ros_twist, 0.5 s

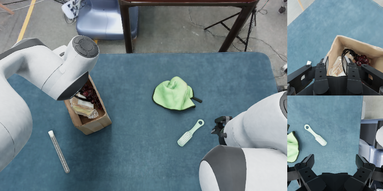R 324 -252 305, -2 2 -100, -100 2 3, 85. L 574 271 193, 6 49 -87, 77 -58 -27, 32. Camera 252 -38 876, 39 0 -92, 1 -100 0

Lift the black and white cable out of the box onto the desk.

right_twist: {linear: {x: 0.000, y: 0.000, z: 0.000}, angular: {x: 0.00, y: 0.00, z: 0.00}}
right_gripper: {position: 0.085}
left_twist: {linear: {x: 0.010, y: 0.000, z: -0.046}, angular: {x: 0.00, y: 0.01, z: -0.02}}
left_gripper: {position: 0.022}
